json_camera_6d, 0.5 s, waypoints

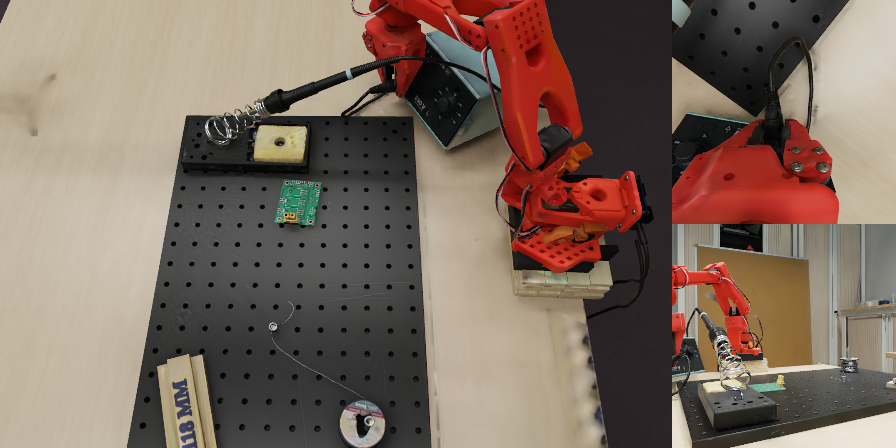R 68 -179 682, 10 53 84, -59 -65 48, 15. Camera 573, -2 -45 -89
{"arm": {"position": [0.068, -0.179, 0.682], "rotation": [-0.805, 0.539, -0.248, -0.586, -0.654, 0.478], "gripper": 0.015}}

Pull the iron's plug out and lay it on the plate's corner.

{"arm": {"position": [0.054, -0.171, 0.675], "rotation": [-0.827, 0.514, -0.227, -0.552, -0.669, 0.498], "gripper": 0.000}}
